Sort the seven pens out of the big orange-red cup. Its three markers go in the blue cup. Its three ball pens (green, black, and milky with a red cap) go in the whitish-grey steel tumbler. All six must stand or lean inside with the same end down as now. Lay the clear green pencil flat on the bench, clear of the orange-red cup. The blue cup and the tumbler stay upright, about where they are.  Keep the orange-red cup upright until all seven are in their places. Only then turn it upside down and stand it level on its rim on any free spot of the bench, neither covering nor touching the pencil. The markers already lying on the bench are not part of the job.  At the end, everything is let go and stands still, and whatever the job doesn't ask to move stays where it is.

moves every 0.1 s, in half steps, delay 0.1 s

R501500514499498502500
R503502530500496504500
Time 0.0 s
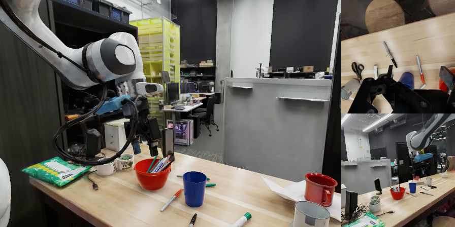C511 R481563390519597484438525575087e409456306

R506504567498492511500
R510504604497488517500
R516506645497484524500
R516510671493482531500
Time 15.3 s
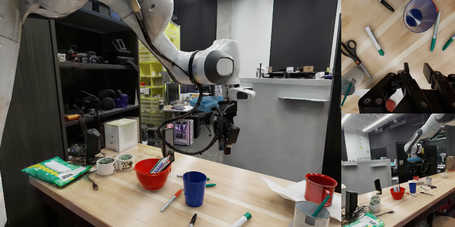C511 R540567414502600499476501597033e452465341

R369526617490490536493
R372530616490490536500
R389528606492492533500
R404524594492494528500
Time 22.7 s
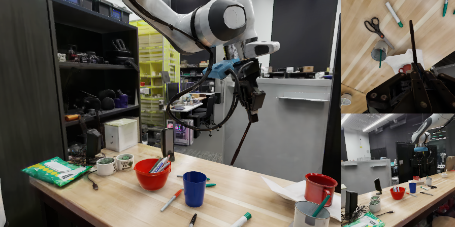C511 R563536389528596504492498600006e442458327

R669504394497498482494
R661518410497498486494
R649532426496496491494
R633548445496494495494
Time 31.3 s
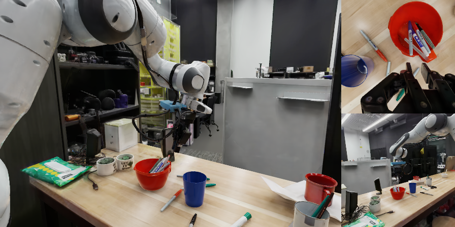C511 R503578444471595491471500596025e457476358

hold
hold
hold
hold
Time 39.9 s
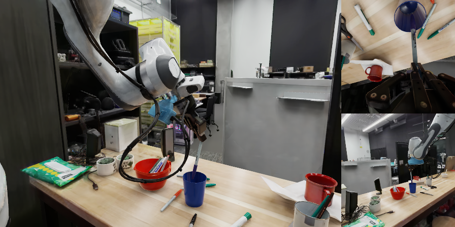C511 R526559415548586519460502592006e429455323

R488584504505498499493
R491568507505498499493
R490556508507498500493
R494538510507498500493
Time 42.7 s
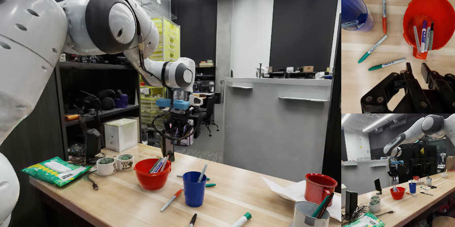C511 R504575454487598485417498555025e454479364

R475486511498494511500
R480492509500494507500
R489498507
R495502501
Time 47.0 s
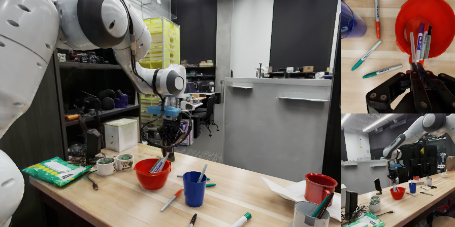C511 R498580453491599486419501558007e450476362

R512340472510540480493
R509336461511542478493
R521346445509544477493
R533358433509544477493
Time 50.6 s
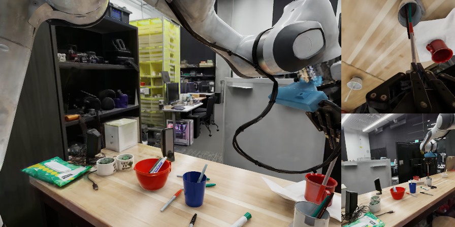C511 R599547367538593503491500600007e462467334

R494498499
R494500499
R494500499
R494500499
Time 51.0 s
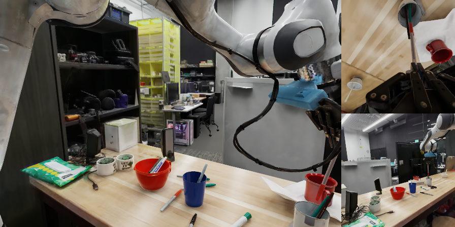C511 R599547367537593503491500600007e462467334

R494500499
R494500499
R494500499
R494500499
R494500499
R494500499
R494500499
R494500499
R496498500
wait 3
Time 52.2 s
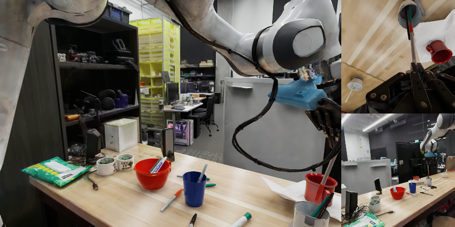C511 R598546367537593503491500600007e461467334

hold
hold
R497514501
R495528501
R487558499
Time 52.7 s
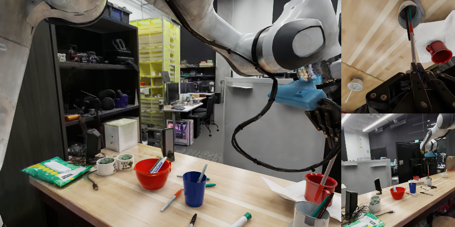C511 R597548367536593503491500600007e461467334

R484580500
R482590499
R484590500
R489582503
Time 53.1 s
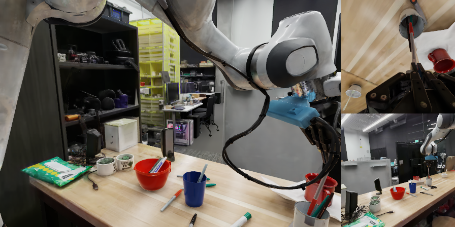C511 R594558366535594503491501600007e461467334

R494572506501502494493
R500560507501504494493
R505550508501504494493
R509532508501504494493
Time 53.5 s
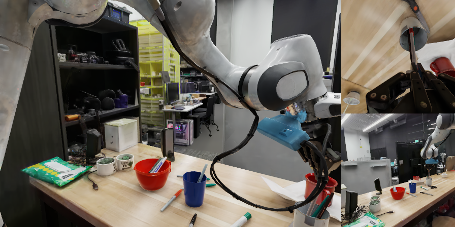C511 R590569365535594502491501600007e461467334

R514518508
R516510508500502496527
R519506507500502496527
R519504507500502496526
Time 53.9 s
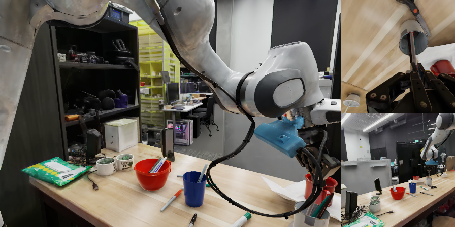C511 R590570365535594502491501600013e462467335

R517504506500502496516
R513490506499502497506
R508474502
R496440507500498500500
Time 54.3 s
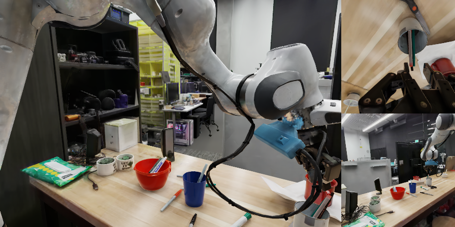C511 R591570366537593503492500600034e462468335

R481414512499496502500
R440422541496490511500
R402440570491486518500
R374466597490482524500
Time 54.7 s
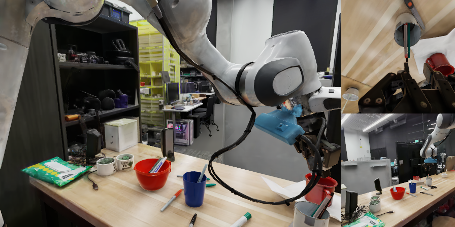C511 R589563370537593504490500599034e459466335

R361490610488478528500
R355504609487478529500
R355510602485476528500
R358510597485478528500
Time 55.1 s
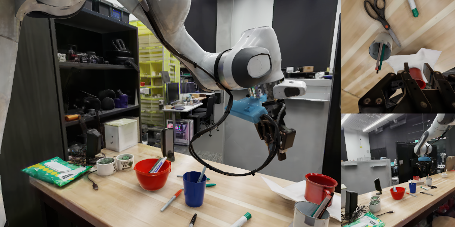C511 R569562392523597504477502597034e453464336

R361508596486478527500
R363506595486478527500
R366504599486478527500
R369506601486478527500
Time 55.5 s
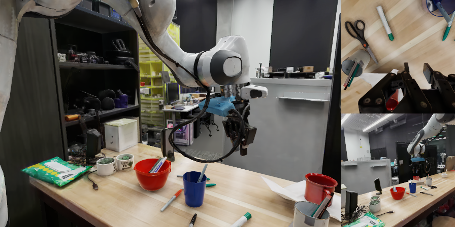C511 R551565407513599501467503594034e451464340

R373512606488478528500
R376520610487478529500
R378526613487478529500
R380530614487478529500
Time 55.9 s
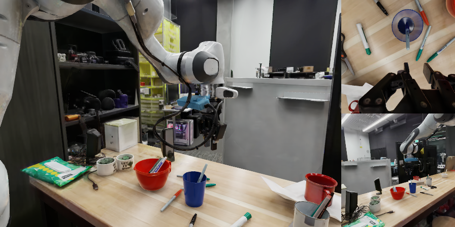C511 R529568426500600496454504589034e450466346

R381532617489478531500
R384532615489480531495
R385530613487480529495
R401524602489482526500
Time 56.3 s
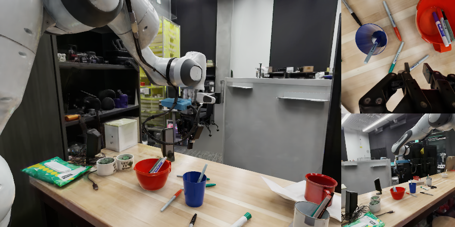C511 R510574443489599491443501582029e452472355

R413520590490484524500
R439512566491490518500
R458504547492492516500
R477496526494496513500
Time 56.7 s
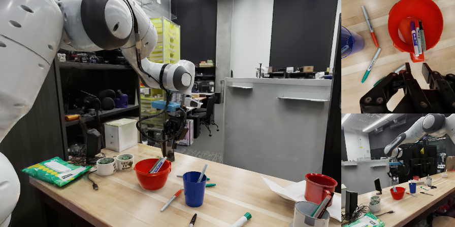C511 R499578454483598487438500578029e453478363

R488490512497498510500
R492486502496500507500
R491484499496500507500
R490484497496500507500
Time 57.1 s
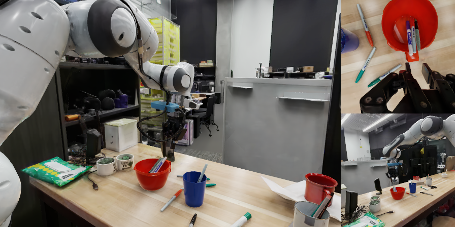C511 R498579457481597486437499578029e454480365

R490486497496500507500
R492490498497500505500
R496494500
hold
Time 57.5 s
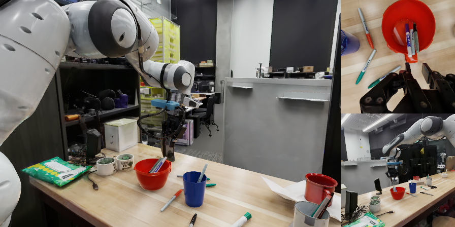C511 R497577456479597485437499578029e455481365

hold
hold
hold
hold
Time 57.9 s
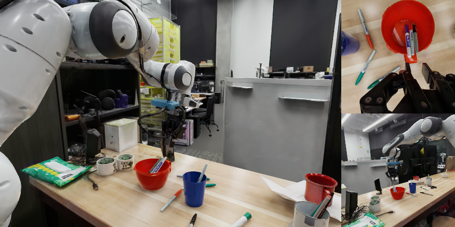C511 R497578456478596484437499578029e455481366

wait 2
R499512497502498501500
R498524496
R495548492505496503500
R493566491507494504500
R493568491507494504500
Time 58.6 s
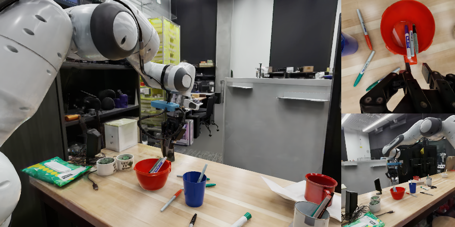C511 R496581456477596484437497577029e455482366

R495560490506496501500
R496544488507496500500
R493530489507498500500
R489522487507498500500
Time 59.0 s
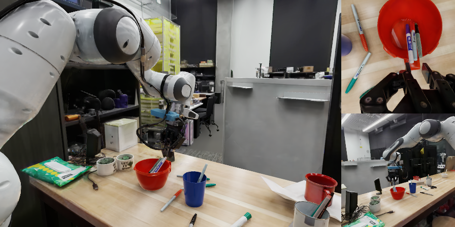C511 R495588455476596484436496576029e456484367

R488520486505498499500
R492514486507498497500
R493508489507498497500
R495502490507498497500
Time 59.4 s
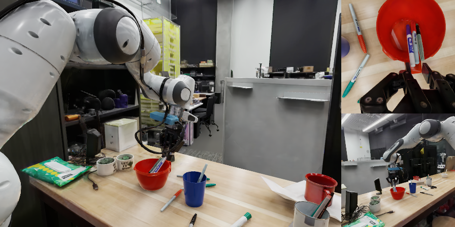C511 R494591454475596484435496576029e456484367

R495498490507498497500
R493496491505500499500
R493496491505500499500
R493498489
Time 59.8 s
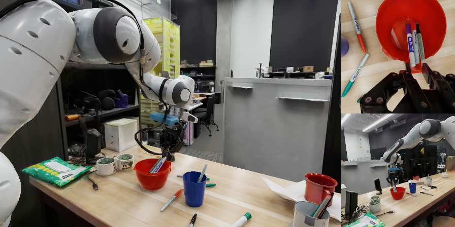C511 R494591455476596486435495576029e456483367

R492502486
R492506486500500500471
R495508490499500502471
R497508493499500502474
